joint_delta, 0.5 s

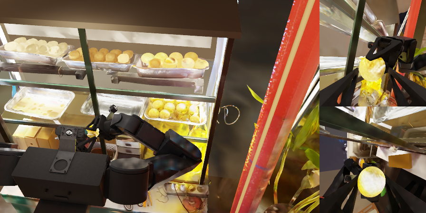R joints -52 27 50 -128 -133 -63 26, 327 38 88, 11 85 -52, 16 -53 -83, 57. L joints 40 -47 -91 127 57 27 39, 316 44 77, 60 -70 40, -79 -57 20, 70. Camera -482 -360 1036, 72 10 -69, 13 -99 0

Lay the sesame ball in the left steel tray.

R501500500497501498498498 L515511512497510497496493
